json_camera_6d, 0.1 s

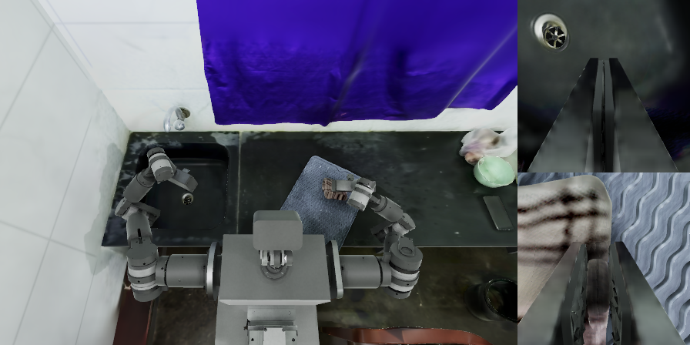R 394 70 1268, 7 11 99, 100 3 -8, 8. L -316 64 1223, 10 41 91, 88 39 -28, 0. Camera 1208, -1 -46 -89
{"right": {"position": [0.394, 0.070, 1.268], "rotation": [0.041, -0.994, 0.104, 0.997, 0.033, -0.076], "gripper": 0.008}, "left": {"position": [-0.316, 0.064, 1.223], "rotation": [0.468, -0.823, 0.321, 0.878, 0.392, -0.276], "gripper": 0.000}}

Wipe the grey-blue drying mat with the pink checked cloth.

{"right": {"position": [0.390, 0.079, 1.264], "rotation": [0.040, -0.990, 0.138, 0.997, 0.030, -0.078], "gripper": 0.000}, "left": {"position": [-0.311, 0.060, 1.218], "rotation": [0.503, -0.808, 0.306, 0.858, 0.425, -0.289], "gripper": 0.000}}
